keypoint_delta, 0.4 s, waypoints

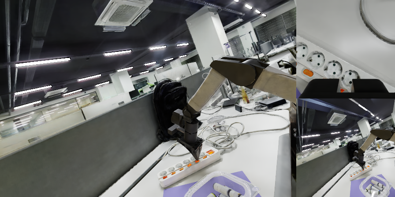R 94 381 688, -30 88 38, 79 0 61, 0. Camera 429, -2 5 100, 93 38 0

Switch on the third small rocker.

R482481493487493504486493506
